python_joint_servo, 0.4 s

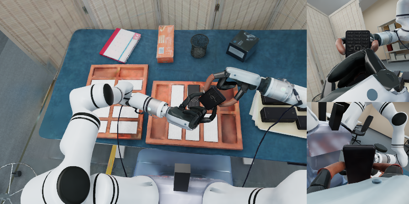R joints 59 -68 -18 -74 -108 92 73, 301 -95 316, -64 74 -20, 69 67 29, 54, tips -6 86 129, -14 135 147, -18 83 83, -33 84 73, -48 86 62. L joints -76 -105 20 -41 119 102 94, 299 -78 289, 61 -74 26, -69 -67 -29, 54, tips 11 86 127, 27 131 147, 33 80 94, 46 78 77, 62 74 66. Camera 3 2 889, 43 15 -89, 9 -99 -12
right.servo_j([1.025, -1.183, -0.319, -1.293, -1.884, 1.601, 1.271])
right.gripper.move(0.054)
right.move_thumb(-0.006, 0.086, 0.129)
right.move_index(-0.014, 0.135, 0.147)
right.move_middle(-0.018, 0.083, 0.083)
right.move_ring(-0.033, 0.084, 0.073)
right.move_little(-0.048, 0.086, 0.062)
left.servo_j([-1.330, -1.833, 0.346, -0.720, 2.070, 1.777, 1.642])
left.gripper.move(0.054)
left.move_thumb(0.011, 0.086, 0.127)
left.move_index(0.027, 0.131, 0.147)
left.move_middle(0.033, 0.080, 0.094)
left.move_ring(0.046, 0.078, 0.077)
left.move_little(0.062, 0.074, 0.066)

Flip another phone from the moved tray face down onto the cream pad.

right.servo_j([1.028, -1.179, -0.321, -1.297, -1.885, 1.594, 1.269])
right.gripper.move(0.033)
left.gripper.move(0.072)
left.move_thumb(0.012, 0.083, 0.131)
left.move_index(0.027, 0.136, 0.147)
